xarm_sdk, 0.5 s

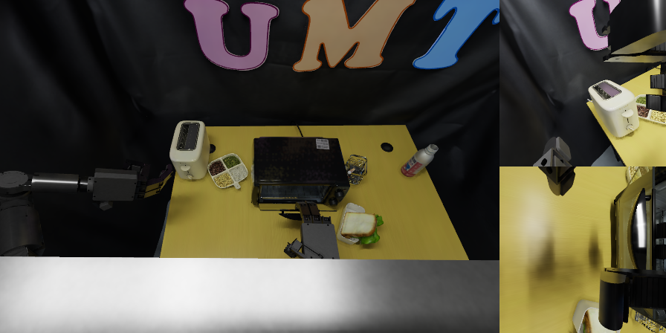R 293 -163 172, 19 24 -95, -84 54 -3, 124, tips -60 -29 152, -107 -175 145, -82 -196 141, -6 -90 64. L 462 382 306, 84 33 -44, 33 -94 -7, 128, tips -62 48 146, -95 191 126, -74 219 119, -11 105 32. Base. Camera 61 0 970, 53 1 -85, 1 -100 0
right.set_servo_cartesian([293.2, -163.3, 172.0, -178.1, 17.4, -122.0])
right.set_gripper_position(850)
right.move_thumb(-60.3, -28.6, 151.8)
right.move_index(-107.1, -175.3, 144.7)
right.move_middle(-82.3, -195.6, 140.8)
right.move_ring(-5.6, -89.9, 63.8)
left.set_servo_cartesian([462.2, 382.0, 306.4, -171.2, -63.6, 11.8])
left.set_gripper_position(843)
left.move_thumb(-61.5, 48.0, 146.5)
left.move_index(-94.6, 191.5, 126.1)
left.move_middle(-73.6, 218.7, 119.2)
left.move_ring(-11.2, 105.0, 32.2)
base.move(0.0, 0.0, 0.0)

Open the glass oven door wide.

right.set_servo_cartesian([265.7, -163.7, 149.8, -180.8, 15.4, -122.5])
right.move_thumb(-60.4, -28.6, 151.8)
right.move_index(-105.3, -173.0, 145.3)
right.move_middle(-81.0, -193.7, 141.4)
left.set_servo_cartesian([462.2, 382.1, 306.5, -171.2, -63.5, 11.7])
left.move_index(-94.7, 191.7, 126.1)
base.move(0.0, 0.0, 0.1)
